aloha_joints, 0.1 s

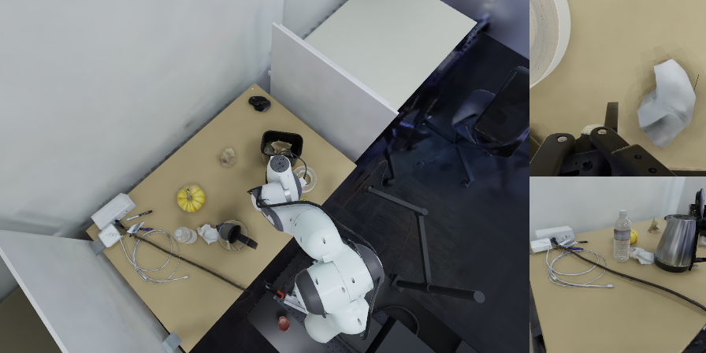R joints -3 7 -24 -135 5 143 -25, 462 -230 81, 1 -1 -100, 10 99 -1, 74. Camera 273 49 1300, 21 -22 -95, -75 -66 -1
[-0.047, 0.119, -0.411, -2.354, 0.092, 2.497, -0.433, 0.84]

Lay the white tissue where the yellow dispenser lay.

[-0.036, 0.138, -0.404, -2.316, 0.094, 2.458, -0.388, 0.84]
